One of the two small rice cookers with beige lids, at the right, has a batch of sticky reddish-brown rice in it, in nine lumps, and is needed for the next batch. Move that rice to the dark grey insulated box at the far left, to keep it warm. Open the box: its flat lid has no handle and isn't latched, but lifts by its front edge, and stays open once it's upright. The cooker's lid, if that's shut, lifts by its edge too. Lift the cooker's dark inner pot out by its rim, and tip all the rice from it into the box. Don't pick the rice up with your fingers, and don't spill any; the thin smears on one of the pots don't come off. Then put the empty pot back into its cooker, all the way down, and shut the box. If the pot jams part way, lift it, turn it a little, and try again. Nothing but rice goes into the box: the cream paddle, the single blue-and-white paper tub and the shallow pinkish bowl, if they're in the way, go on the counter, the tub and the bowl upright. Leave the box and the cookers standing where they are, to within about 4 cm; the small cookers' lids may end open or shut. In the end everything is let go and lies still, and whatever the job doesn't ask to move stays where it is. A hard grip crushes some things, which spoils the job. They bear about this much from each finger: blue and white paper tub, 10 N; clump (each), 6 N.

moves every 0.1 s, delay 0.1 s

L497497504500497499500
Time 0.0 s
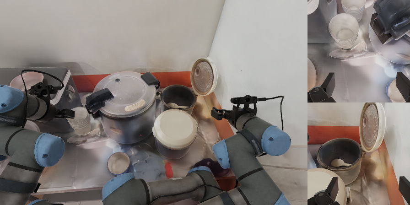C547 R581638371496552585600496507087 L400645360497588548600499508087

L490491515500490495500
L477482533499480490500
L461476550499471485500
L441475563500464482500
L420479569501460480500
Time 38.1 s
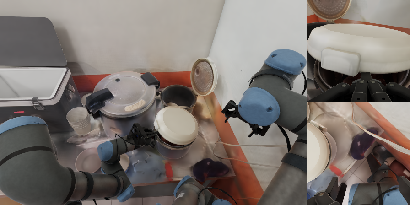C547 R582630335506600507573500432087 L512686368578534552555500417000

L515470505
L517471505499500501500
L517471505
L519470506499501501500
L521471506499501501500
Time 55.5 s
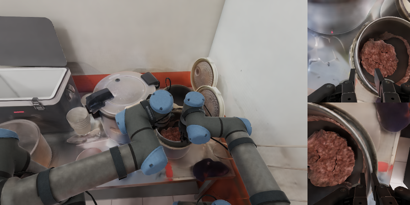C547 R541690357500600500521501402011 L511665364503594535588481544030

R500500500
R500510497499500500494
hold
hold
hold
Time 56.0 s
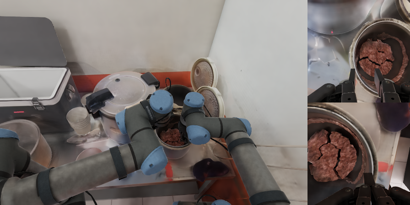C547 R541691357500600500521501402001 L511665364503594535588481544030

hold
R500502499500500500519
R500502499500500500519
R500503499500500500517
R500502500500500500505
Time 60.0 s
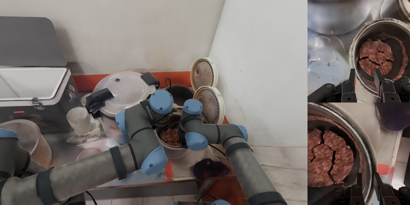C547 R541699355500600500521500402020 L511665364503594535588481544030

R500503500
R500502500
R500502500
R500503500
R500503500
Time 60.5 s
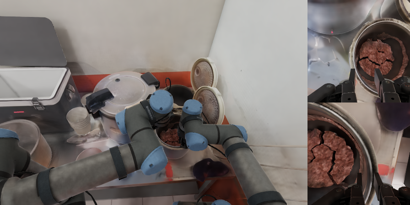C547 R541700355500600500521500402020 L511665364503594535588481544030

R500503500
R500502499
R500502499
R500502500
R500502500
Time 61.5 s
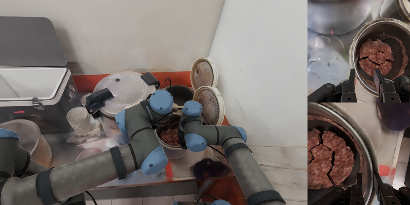C547 R541701355500600501521501402020 L511665364503594535588481544030

hold
hold
hold
R500500500500500500481
R500499500500500500481
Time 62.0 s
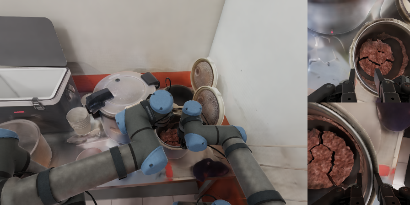C547 R541701355500600500521500402019 L511665364503594535588481544030

R500499500500500500482
R500499500500500500490
R500499500500500500490
R500499500500500500490
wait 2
R500498501
R500496501
R500495501
R500495500
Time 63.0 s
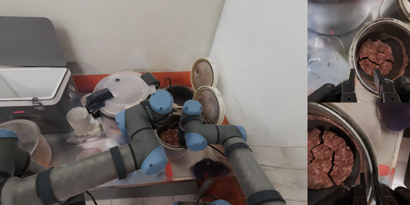C547 R541700355500600500521500402011 L511665364503594535588481544030

R500493500
R500491500
R500490500
R500490500
R500489501
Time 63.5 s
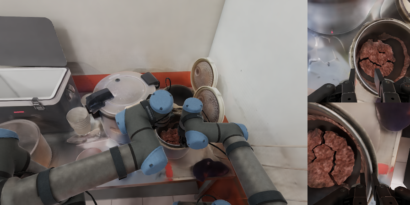C547 R541697356500600500521500402011 L511665364503594535588481544030

R500489501
R500489501
R500490500
R500490500
R500490500
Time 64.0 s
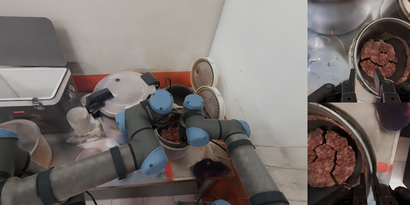C547 R541693356500600500521500402011 L511665364503594535588481544030

R500489501
R499489501
R499492500
R500496500
hold
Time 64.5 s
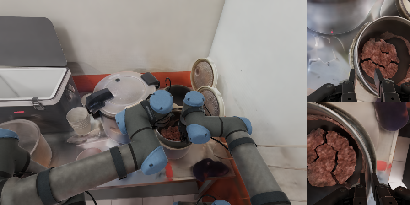C547 R540689356500600500521500402011 L511665364503594535588481544030

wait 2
L500512503501500500500
L499539510502500501500
L496564516503500501500
L494559514503500501500
L496532507
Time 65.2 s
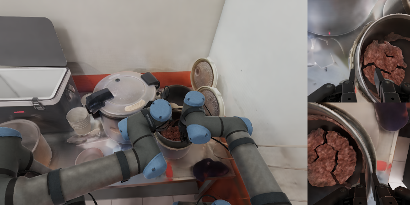C547 R541689356500600500521500402011 L510680367502593537588481543030

L499508502
hold
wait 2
L501513505
L503536515
L503545518
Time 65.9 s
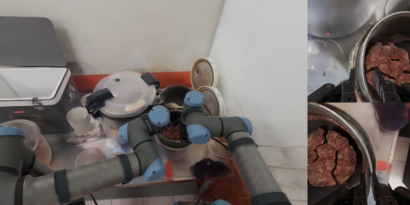C547 R541689356500600500521500402011 L510687370502592539588480543030

L501530511
L500509503
hold
hold
hold
L500500500500500500470
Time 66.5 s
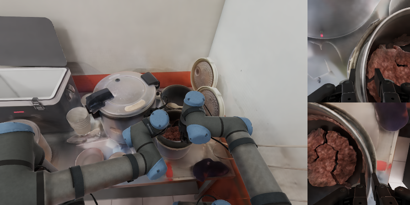C547 R541689356500600500521500402011 L510697373502592538588480543030

L500500500500500500470
L500500500500500500470
L500500500500500500485
L500500500500500500488
L500500500500500500488
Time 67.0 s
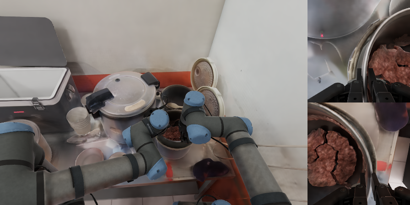C547 R541689356500600500521500402011 L510697373502592538588480543011

L500500500500500500488
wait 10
R499501499500500500520
R499501499500500500520
R499501500500500500520
R500501500500500500509
hold
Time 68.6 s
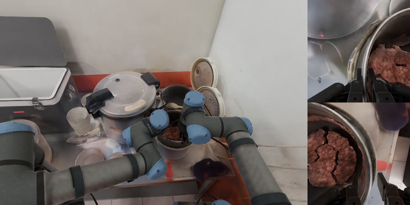C547 R540688356500600501521501402031 L510697373502592538588481543011

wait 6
R501489500
R501479500
R508467496501497499500
R515464492501494499500
R525460486501490498500
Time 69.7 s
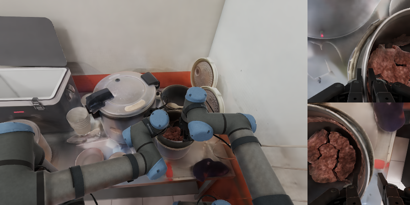C547 R542681355500600501524501403031 L510697373502592538588481543011

R530459484501488498500
R533458482501486498500
R533457482501486498500
R533457481501486498540
R534457481501487498540
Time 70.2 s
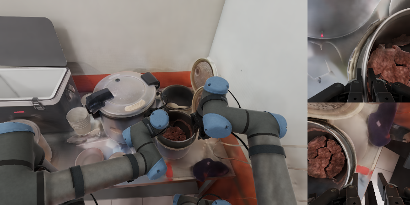C547 R554664349502600502541501409031 L510697373502592538588481543011

R535457481501486498540
R534456481501486498540
R534456480502486498529
R534457481502486498517
R534457481501486498500
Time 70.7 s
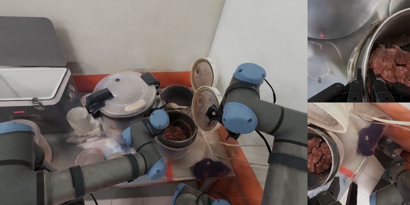C547 R572643340505600505562501422086 L510697373502592538588481543011

R534456481501486498500
R521472487501492499500
R508489495501497500500
hold
hold
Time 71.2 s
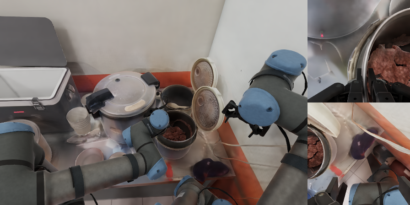C547 R582630335505600507572501431087 L510697373502592538588481543011

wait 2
L501493499501500500490
L501486498502500500490
L501480498503500501490
L500480498504500501490
L500480499504500501490
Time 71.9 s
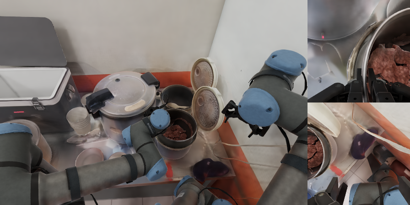C547 R582630335505600507572501431087 L510692373501591541588480542011

L500480498503500500490
L500478499502500500490
L500476499502500500490
L500471500
L500468500
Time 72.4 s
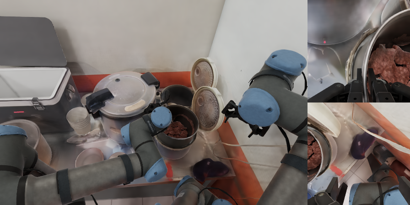C547 R582630335505600507572501431087 L510682372501590544589479541011

L500466500
L500467500
L498467500
L497466499
L491464494
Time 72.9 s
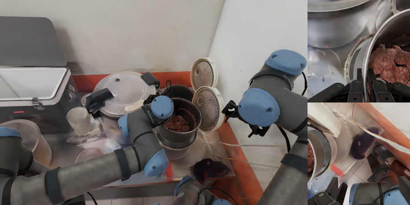C547 R582630335505600507572501431087 L510668372500589545589479541011

L486463490
L480462490500502500490
L478462493500505500490
L476462496500508500490
L474463497501509500490
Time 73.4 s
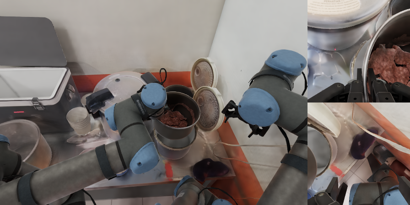C547 R582630335505600507572501431087 L503651368502590544590479537011

L473463499501510500490
L473463499500511500490
L473462500500512500490
L472463500500512500490
L472463500500511500490
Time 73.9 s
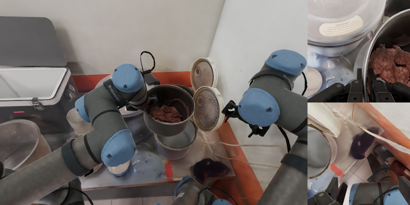C547 R582630335505600507572501431087 L491634367510589544595479521011

L472463500500511500490
L473463500500512500490
L472463500500512500490
L472463500500512500490
L472463500500511500490
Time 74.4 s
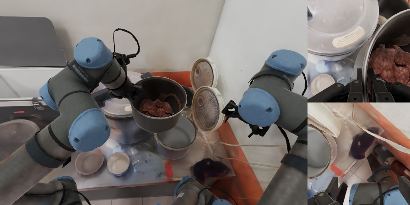C547 R582630335505600507572501431087 L478617366518589541598479503011

L482477500500507500490
L493491500
hold
hold
hold
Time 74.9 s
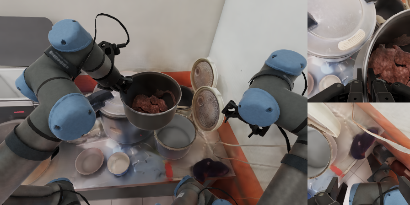C547 R582630335505600507572501431087 L472609366521589539598479495011

hold
L499499504
L495496512502500501490
L489491524504501503490
L481487537505501505490
L472483549506501507490
L463481558507501509490
L452479566508502511490
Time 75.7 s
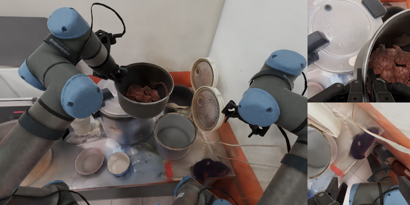C547 R582630335505600507572501431087 L464604380515588545599486493011

L441480571508502512490
L427480574508501514490
L415482574507501516490
L403483571505501518490
L392486566504500519490
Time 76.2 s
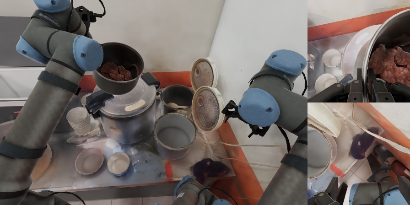C547 R582630335505600507572501431087 L436596409500584554599507490011

L384489557502500519490
L377492548501499519490
L375494537499499519490
L375497526498499518490
L381499516496499517490
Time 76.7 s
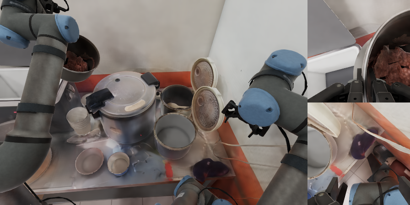C547 R582630335505600507572501431087 L376591433472579555592539491011

L390501507496499515490
L404501501495499513490
L420502496496499510490
L441502495496499507490
L464502496498499504490
